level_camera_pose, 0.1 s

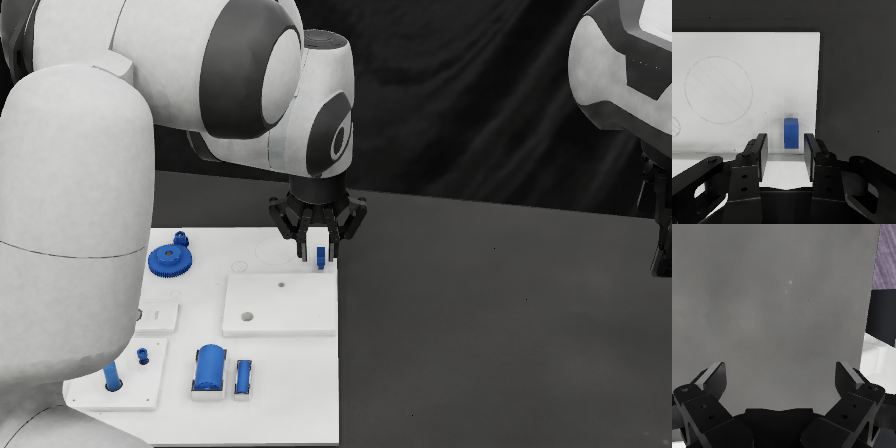R 314 593 647, 2 100 2, -11 2 -99, 85. L -26 860 915, -2 100 -2, 100 2 2, 30. Camera 908, 0 67 75, 100 0 0
R578648412502600502489502401085 L494715479498600498600502502030

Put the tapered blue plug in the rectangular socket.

L495717480499600499600501503030
